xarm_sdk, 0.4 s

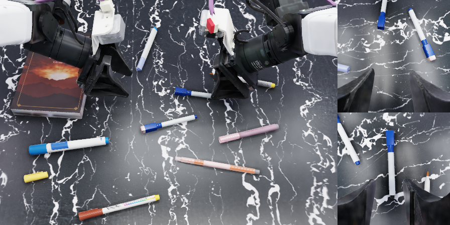R 365 -107 50, 12 76 -64, 98 -17 -2, 35. L 364 68 68, -7 -90 -43, -100 6 3, 48. Camera -117 -2 701, 54 -2 -84, -2 -100 1
right.set_servo_cartesian([364.7, -107.3, 50.2, -178.0, -50.4, 78.4])
right.set_gripper_position(343)
left.set_servo_cartesian([363.6, 67.5, 68.4, 176.3, -64.3, -90.3])
left.set_gripper_position(462)

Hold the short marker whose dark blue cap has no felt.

right.set_servo_cartesian([361.5, -107.8, 44.7, -177.9, -49.0, 78.1])
right.set_gripper_position(348)
left.set_servo_cartesian([362.8, 68.6, 66.8, 175.9, -63.8, -90.1])
left.set_gripper_position(466)
